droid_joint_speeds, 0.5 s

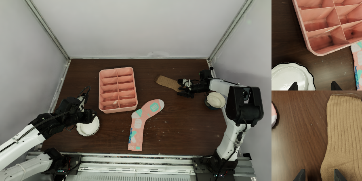R joints -1 127 79 -29 -46 -67, 438 -290 19, 19 71 -68, 95 -30 -5, 42. L joints -34 61 42 -37 0 -29, 233 241 141, 47 -32 -83, -16 -95 27, 46. Camera 2 -19 820, 48 3 -88, 2 -100 -2

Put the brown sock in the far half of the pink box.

[0.00, 0.01, 0.01, 0.01, -0.01, 0.00, 1.00, 0.00, 0.00, 0.00, 0.00, 0.00, 0.00, 0.50]
